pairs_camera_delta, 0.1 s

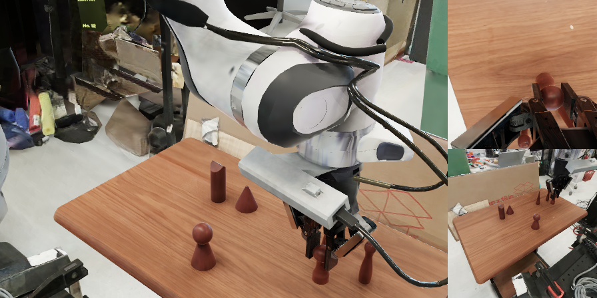R 132 142 735, 2 85 53, -67 -38 64, 28. Camera 580, 0 -85 -52

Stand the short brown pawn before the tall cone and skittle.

position x=+7 y=+23 z=+16 rotation rx=-0.7 ry=-4.4 rz=-1.2 grip=-27
